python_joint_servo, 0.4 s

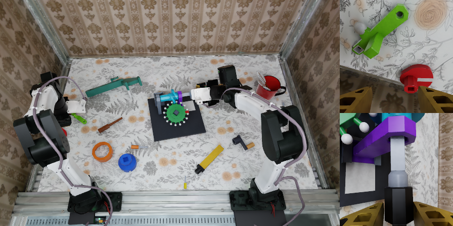R joints 14 102 66 -9 -27 -85, 424 -105 119, 46 60 -65, 75 13 65, 27. L joints 19 103 77 -53 -9 97, 331 464 86, 9 20 -98, -95 -26 -14, 44. Camera -161 0 965, 50 2 -87, 0 -100 -2
right.servo_j([0.239, 1.788, 1.146, -0.165, -0.476, -1.476])
right.gripper.move(0.027)
left.servo_j([0.327, 1.802, 1.338, -0.933, -0.150, 1.688])
left.gripper.move(0.044)

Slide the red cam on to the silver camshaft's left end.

right.gripper.move(0.025)
left.servo_j([0.386, 1.822, 1.297, -0.909, -0.241, 1.733])
